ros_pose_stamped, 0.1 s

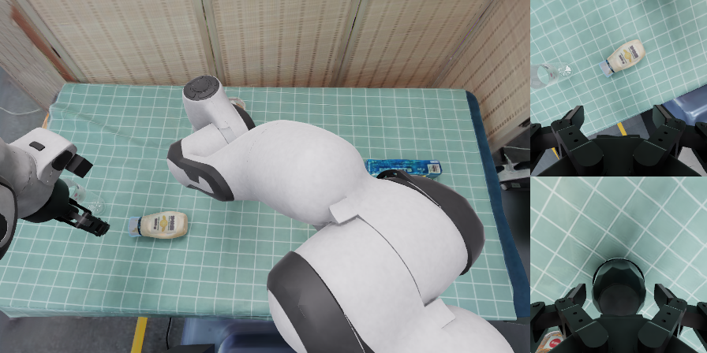R 575 83 61, -1 1 -100, -50 86 1, 85. L 361 307 299, 0 0 -100, -49 -87 0, 85. Camera 200 -30 858, 38 0 -92, -4 -100 -1
right_pose: {position: {x: 0.5747, y: 0.0826, z: 0.0612}, orientation: {x: 0.262, y: -0.965, z: -0.004, w: 0.006}}
right_gripper: {position: 0.0849}
left_pose: {position: {x: 0.3612, y: 0.3073, z: 0.2992}, orientation: {x: 0.967, y: -0.254, z: -0.001, w: 0.001}}
left_gripper: {position: 0.0849}

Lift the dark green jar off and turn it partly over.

right_pose: {position: {x: 0.5834, y: 0.0846, z: 0.0473}, orientation: {x: 0.260, y: -0.965, z: -0.002, w: 0.001}}
right_gripper: {position: 0.0850}
left_pose: {position: {x: 0.3611, y: 0.3074, z: 0.2991}, orientation: {x: 0.967, y: -0.254, z: -0.001, w: 0.001}}
left_gripper: {position: 0.0850}
